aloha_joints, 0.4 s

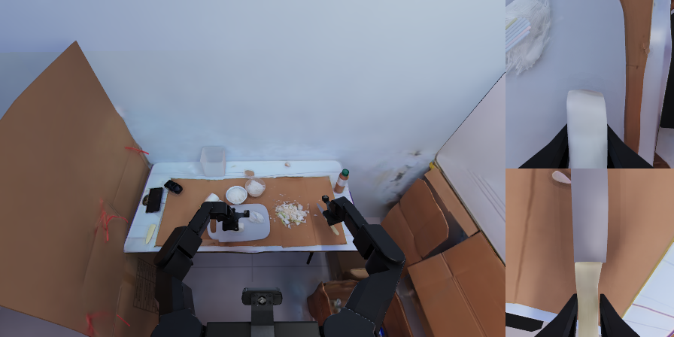R joints -64 39 76 -50 -74 9 74, 555 -362 59, 1 0 -100, 34 -94 1, 18. L joints 56 -19 -52 51 41 -64 -60, 535 105 64, 4 -36 -93, -100 -7 -2, 26. Camera -74 16 1183, 66 1 -75, 0 -100 -1
[0.973, -0.331, -0.905, 0.885, 0.722, -1.116, -1.048, 0.26, -1.111, 0.674, 1.332, -0.866, -1.286, 0.159, 1.284, 0.18]

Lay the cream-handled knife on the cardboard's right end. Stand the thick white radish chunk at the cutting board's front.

[0.985, -0.289, -0.936, 0.804, 0.626, -1.180, -0.951, 0.14, -1.071, 0.628, 1.324, -0.809, -1.307, 0.020, 1.265, 0.07]
